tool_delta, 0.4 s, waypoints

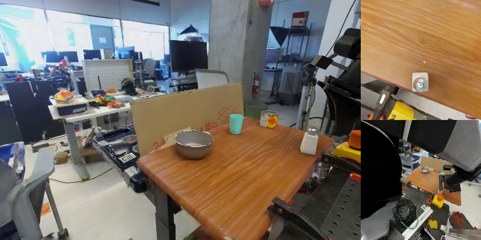R 430 165 451, -36 91 22, 48 -2 88, 74. Camera 274, 0 33 94, 100 1 0

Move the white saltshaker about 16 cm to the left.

R494498508503499500500
